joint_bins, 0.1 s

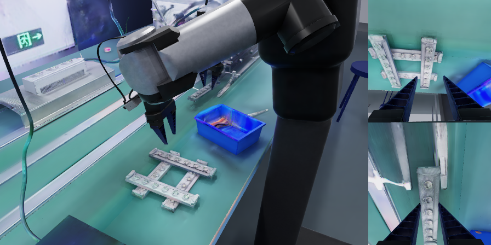R joints -48 -63 54 -84 -75 69 36, 376 -308 51, 0 1 -100, -99 11 0, 38. L joints -57 52 -58 -99 78 91 27, 292 173 96, -20 -2 -98, 11 -99 -1, 58. Camera -112 823 614, 41 -75 -52, -88 -48 0

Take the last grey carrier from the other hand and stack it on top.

125 131 129 120 132 131 139 0 127 130 131 125 130 129 118 147
